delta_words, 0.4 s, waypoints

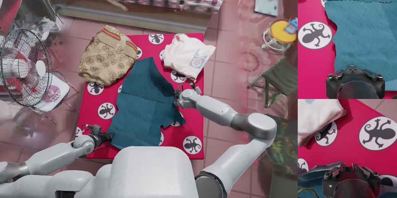R 177 1231 449, -9 92 39, 53 38 -76, 20. L -224 1246 201, 33 89 33, 89 -19 -41, 0. Camera 1277, 0 94 33, 100 0 0

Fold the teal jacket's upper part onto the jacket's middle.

R left 10 up 22 near 16 tipaway 11 ccw 10 tipleft 8 close 6 L down 4 near 3 tipaway 0
